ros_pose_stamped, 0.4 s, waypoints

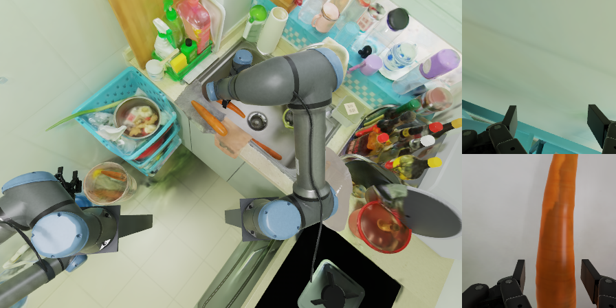R 596 -224 660, -18 11 -98, -84 50 21, 57. L 264 531 624, 99 6 -11, 8 35 93, 71. Camera 34 -57 1748, 25 -15 -96, -6 -99 14
right_pose: {position: {x: 0.5956, y: -0.2244, z: 0.6603}, orientation: {x: 0.493, y: -0.863, z: -0.093, w: 0.051}}
right_gripper: {position: 0.0565}
left_pose: {position: {x: 0.2635, y: 0.5310, z: 0.6245}, orientation: {x: 0.405, y: 0.623, z: 0.399, w: 0.537}}
left_gripper: {position: 0.0706}

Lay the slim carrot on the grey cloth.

right_pose: {position: {x: 0.5945, y: -0.2234, z: 0.6562}, orientation: {x: 0.494, y: -0.863, z: -0.092, w: 0.052}}
right_gripper: {position: 0.0562}
left_gripper: {position: 0.0704}
